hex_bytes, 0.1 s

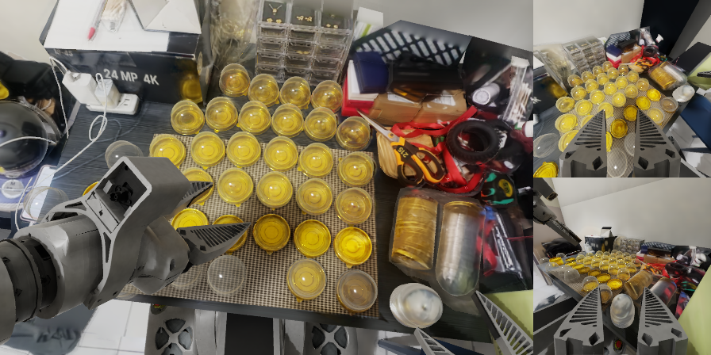R 265 500 -5, -42 38 82, 89 1 46, 91. L -53 438 133, 46 77 44, 69 0 -73, 67. Camera 611, 2 93 38, 100 -2 0

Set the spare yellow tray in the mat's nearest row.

8008008008008008003C77BF74E8437FE7E77F36E6
